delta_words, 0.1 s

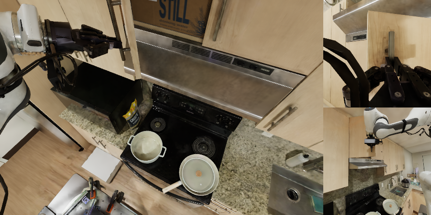R -131 269 415, 85 35 40, -43 1 90, 12. Camera 1279, 0 82 57, 100 0 0

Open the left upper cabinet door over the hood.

R left 45 up 5 tipaway 1 cw 4 close 12
